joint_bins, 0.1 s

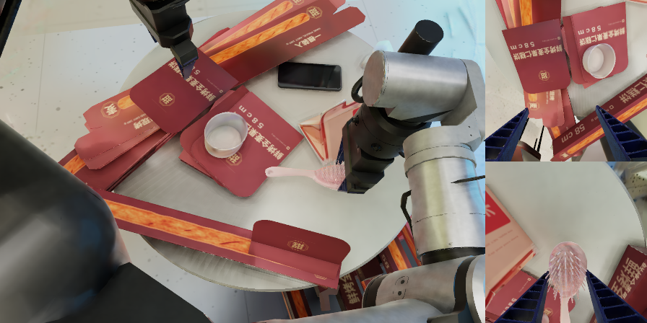R joints -55 -49 41 -79 -71 89 0, 410 -229 92, -1 5 -100, -84 -55 -2, 52. L joints -90 55 -68 -103 91 89 39, 369 109 230, 6 -1 -100, -34 -94 -1, 95. Camera 70 -250 765, 35 25 -90, 57 -82 0

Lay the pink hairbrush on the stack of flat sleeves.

126 131 130 126 128 128 119 111 128 128 128 128 128 128 128 236
